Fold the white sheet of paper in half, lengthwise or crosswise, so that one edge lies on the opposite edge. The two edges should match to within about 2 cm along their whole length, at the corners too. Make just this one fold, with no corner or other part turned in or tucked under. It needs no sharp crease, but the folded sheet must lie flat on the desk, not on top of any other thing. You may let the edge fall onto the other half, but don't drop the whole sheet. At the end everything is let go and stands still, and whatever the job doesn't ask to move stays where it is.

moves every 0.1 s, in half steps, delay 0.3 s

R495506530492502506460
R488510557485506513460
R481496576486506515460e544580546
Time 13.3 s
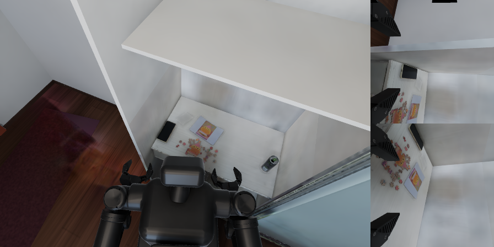C559 R561787355493530595600500507108e566729216 L444785364519524595598499481108e424737225

R485490552494504509460e559552537
R481492551494500507460
R481510561486504513461
R481498578488506516473e519606591
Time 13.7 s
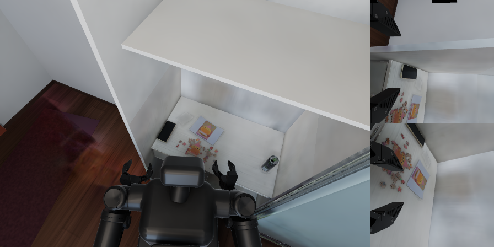C559 R560790364495540592600508502068e570740222 L444785364519524595598499481108e424737225

R490488555494504509487e537564567
R490490555494502507495
R487506563487506511500
R485504579486508513500e488586623
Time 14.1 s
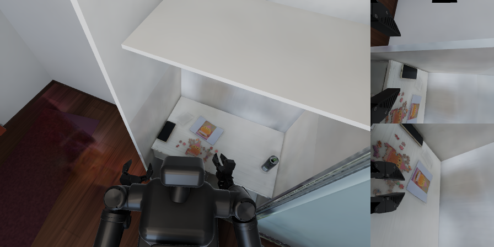C559 R556792375494548587598517497027e574756234 L444785364519524595598499481108e424737225

R492494556494504509500e518546587
R495500554494502507500
R487516561485506511500
R481512576484508515500
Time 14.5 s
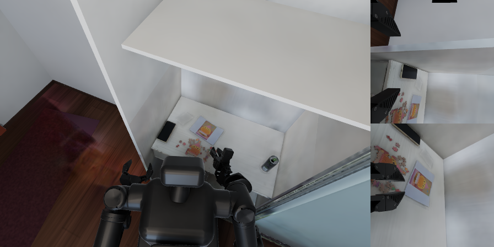C559 R553794385493556582597525492024e573770253 L444785364519524595598499481108e424737225

R488498557493506511500e513518581
R489502553491506510500e529508575
R484522556483504510500
R476516572484504515500
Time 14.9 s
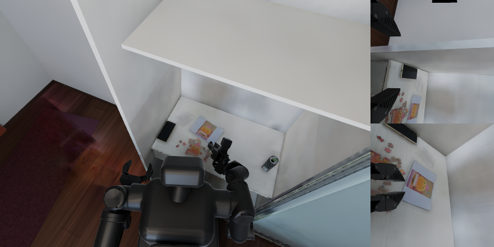C559 R550797396491563577594531485024e569778272 L444785364519524595598499481108e424737225

R483506551491504510500e508500566
R484508550492504508500e522492563
R480524555485504511500
R473522568482506514500
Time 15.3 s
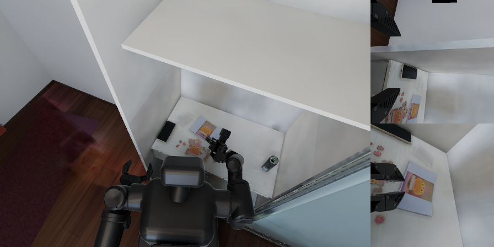C559 R547800406489570571591536479024e569779287 L444785364519524595598499481108e424737225

R482510547489504510500e511486563
R478510546489502510500e524482560
R483526553484504508500
R473524568483506512500
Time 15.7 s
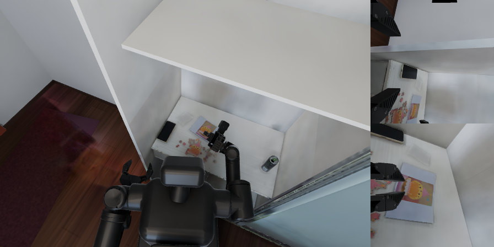C559 R544804416486575564587541471024e569778301 L444785364519524595598499481108e424737225

R478512548489504510500e508476558
R478512546489504512500e517470556
R481526553485504511500
R475526562483506512500
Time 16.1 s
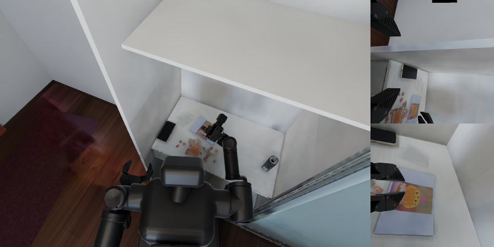C559 R539808428481580556582545464024e570773316 L444785364519524595598499481108e424737225

R478514546487504509500
R480510538492504508500e508464549
R483514535492504508500e513462547
R492518531491502504500
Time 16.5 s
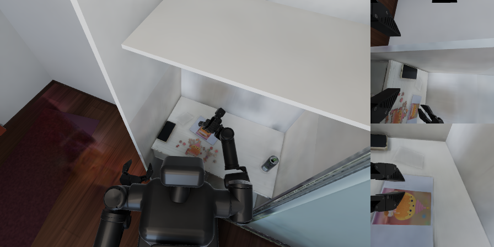C559 R535813438476584549576547456024e570767328 L444785364519524595598499481108e424737225

R491510527493502504500
R488506522495502503500
R489506518495500503500
R490506514495500503500e508474525
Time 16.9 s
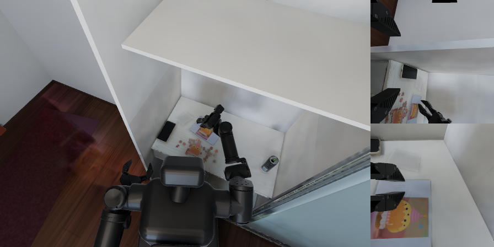C559 R532816444473585544573549451024e570761336 L444785364519524595598499481108e424737225

R493504513495502503500e511476521
R501506513
R497506512498500501500
R496504509
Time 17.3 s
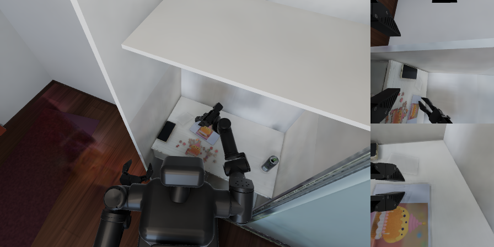C559 R529817447470586542570550449024e569756341 L444785364519524595598499481108e424737225

R497502503
hold
hold
hold
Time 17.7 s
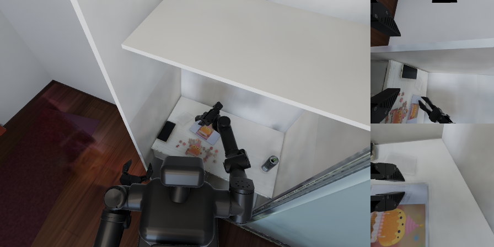C559 R529818449470586540570549448024e569753344 L444785364519524595598499481108e424737225

R494504501
R489508501
R489508501
R491508502
R491508504
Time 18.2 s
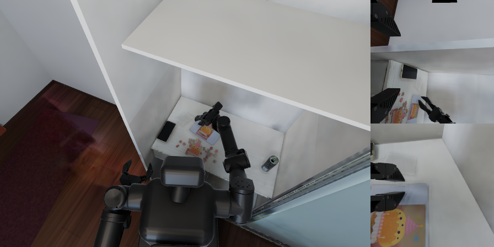C559 R529819450470586540570549448024e569753344 L444785364519524595598499481108e424737225

R491508502e504488509
R491508502498500500500e506486510
R500510502
R497506503
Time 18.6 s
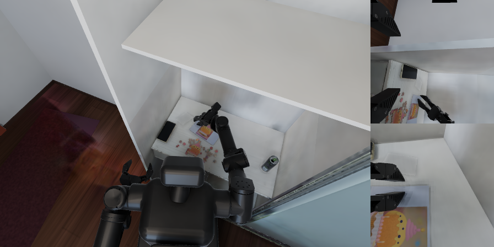C559 R526820450469586540570549448024e567752345 L444785364519524595598499481108e424737225

R495506503
R498506501
R498506501
R498506501
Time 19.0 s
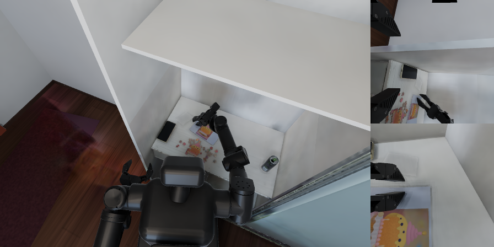C559 R525822450470587539570548448024e568750346 L444785364519524595598499481108e424737225

R500506502e507490506
R500508502e506488508
R500500500500500500500
R500500500
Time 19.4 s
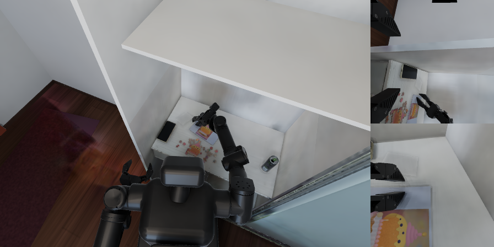C559 R524823451469586540570549448024e567750347 L444785364519524595598499481108e424737225

hold
hold
hold
hold
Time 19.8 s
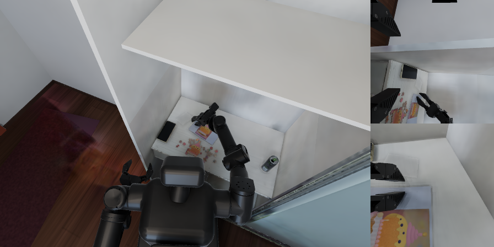C559 R523823451469586540570549448024e568749347 L444785364519524595598499481108e424737225

R502504500500500498477
R502506500500500498477
R498506500500500500485
R498502500500500500493
R500500500500498500493
R500500500500498500493
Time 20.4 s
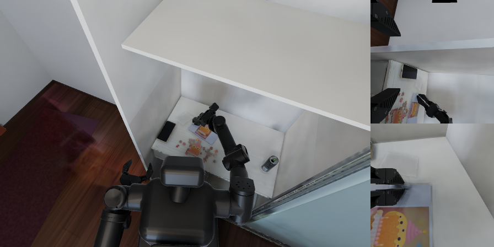C559 R524824451469586540570549448008e568749347 L444785364519524595598499481108e424737225

R505466497
R509434496502500500493
R524412494
R537414482503500503493
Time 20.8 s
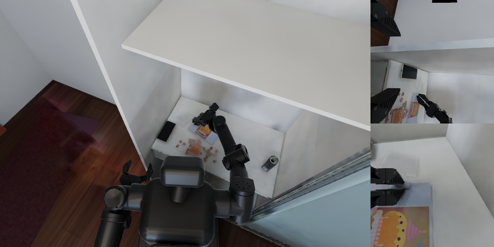C559 R524823451469587539570549448008e568749347 L444785364519524595598499481108e424737225

R553424470
R561434460503500503493
R566458457
R564476458
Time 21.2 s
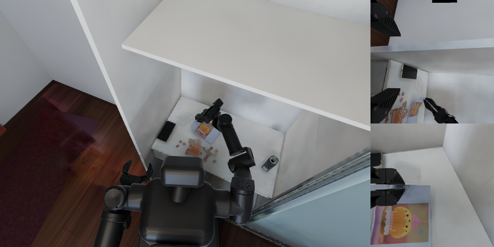C559 R528809448468586540570550448008e575751344 L444785364519524595598499481108e424737225

R558484459501500502493
R558498459
R562512458
R557518461
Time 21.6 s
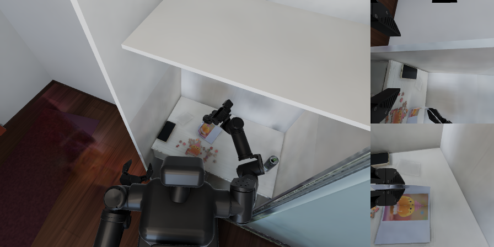C559 R541799439467585541569552449008e587755335 L444785364519524595598499481108e424737225

R537510476
R527514482502500500493
R523518483
R527522482
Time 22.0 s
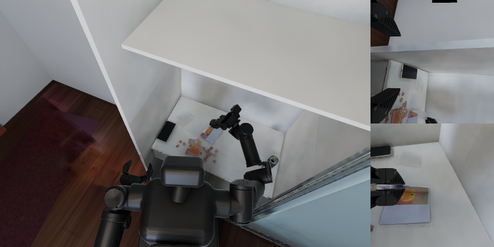C559 R551800432466585541568552449008e595756327 L444785364519524595598499481108e424737225

R520516486
R515512489
R513510491
R512508493
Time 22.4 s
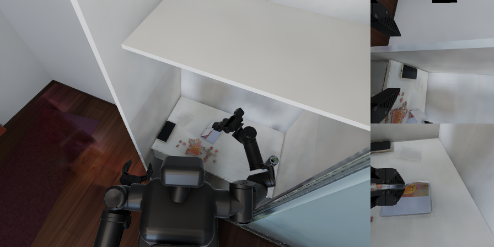C559 R556804428466584542568553449008e598757322 L444785364519524595598499481108e424737225

R512508493
R512508493502500500493
R510508492
R507504496
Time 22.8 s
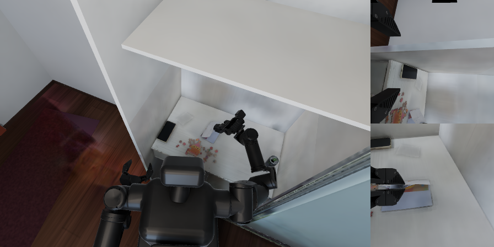C559 R558806427466584542568553449008e599757321 L444785364519524595598499481108e424737225

hold
hold
hold
hold
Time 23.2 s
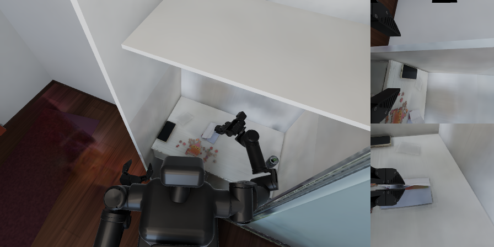C559 R560808425466584542567553449008e601757319 L444785364519524595598499481108e424737225

hold
R502496500500498500540
R500494500500500500540
R502462500500500500540
R498434500500500502540
R501402506502500500531
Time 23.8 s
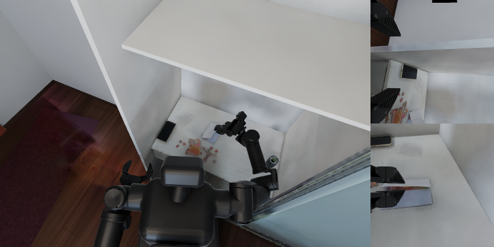C559 R560807425466584542568553450023e601757319 L444785364519524595598499481108e424737225

R501390504502500500520
R501428506504500501509
R501474506
hold
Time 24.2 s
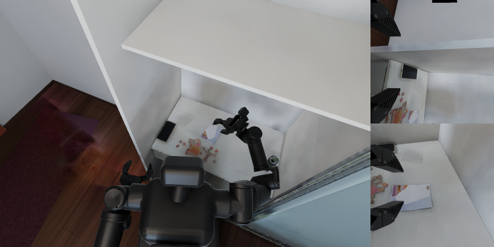C559 R560793425465584541568553449069e602755320 L444785364519524595598499481108e424737225

hold
hold
hold
hold
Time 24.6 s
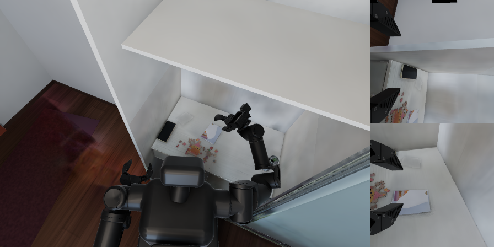C559 R560787426465583543567554450075e603754322 L444785364519524595598499481108e424737225

hold
hold
hold
hold
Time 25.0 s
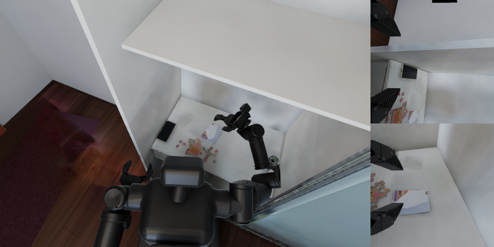C559 R560787426465583543567554450075e603754322 L444785364519524595598499481108e424737225

hold
hold
hold
hold
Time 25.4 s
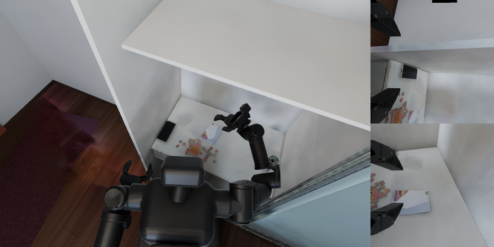C559 R560787425465583543567554450075e603754322 L444785364519524595598499481108e424737225

hold
hold
hold
hold
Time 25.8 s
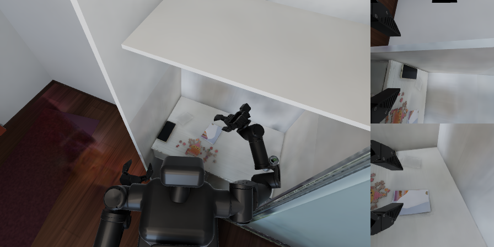C559 R560787425465583543567554450075e603754322 L444785364519524595598499481108e424737225

done
